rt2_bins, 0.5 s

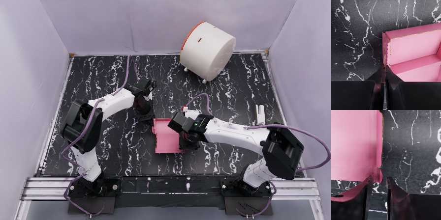R 157 -64 72, 31 10 -95, 3 -100 -9, 21. L 282 83 52, 14 -28 -95, 3 -96 29, 1. Camera -194 11 966, 51 1 -86, 0 -100 -1

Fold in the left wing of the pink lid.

0 128 128 128 128 128 128 194 128 128 128 128 128 128 253
